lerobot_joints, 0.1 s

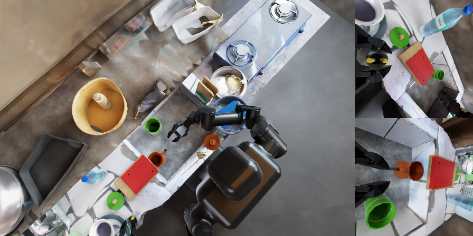R joints -17 -29 46 -114 11 36 55, 352 42 153, 7 71 -70, 99 2 11, 29. L joints 70 34 72 -116 27 15 -72, 180 535 301, 50 -41 -77, -64 -77 0, 29. Camera 245 97 1472, 13 -13 -98, -71 -70 0
{"right_j1.pos": -16.5, "right_j2.pos": -29.4, "right_j3.pos": 45.6, "right_j4.pos": -113.8, "right_j5.pos": 11.1, "right_j6.pos": 36.1, "right_j7.pos": 55.0, "right_grip.pos": 31, "left_j1.pos": 70.2, "left_j2.pos": 34.2, "left_j3.pos": 72.0, "left_j4.pos": -116.1, "left_j5.pos": 27.0, "left_j6.pos": 15.3, "left_j7.pos": -71.7, "left_grip.pos": 31}

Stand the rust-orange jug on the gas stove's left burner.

{"right_j1.pos": -16.4, "right_j2.pos": -22.8, "right_j3.pos": 49.2, "right_j4.pos": -101.1, "right_j5.pos": 11.4, "right_j6.pos": 32.1, "right_j7.pos": 51.8, "right_grip.pos": 40, "left_j1.pos": 70.2, "left_j2.pos": 34.2, "left_j3.pos": 72.0, "left_j4.pos": -116.1, "left_j5.pos": 27.0, "left_j6.pos": 15.3, "left_j7.pos": -71.7, "left_grip.pos": 31}
